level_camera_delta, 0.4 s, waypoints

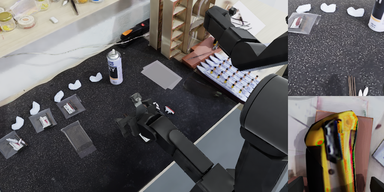R 363 873 1124, 30 91 28, 72 -2 -70, 67. L -57 825 643, -62 40 67, 73 0 68, 99. Camera 920, 0 75 66, 100 0 0

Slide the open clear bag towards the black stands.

R489457483510484498494
